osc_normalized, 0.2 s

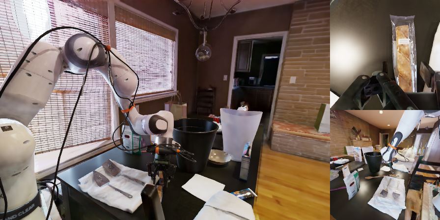R 471 -138 55, -35 -26 -90, -60 80 0, 54. Camera 19 -610 556, 69 69 -21, 71 -71 1

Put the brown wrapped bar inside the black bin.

[-0.014, -0.001, -0.026, -0.007, -0.001, 0.016, -0.20]
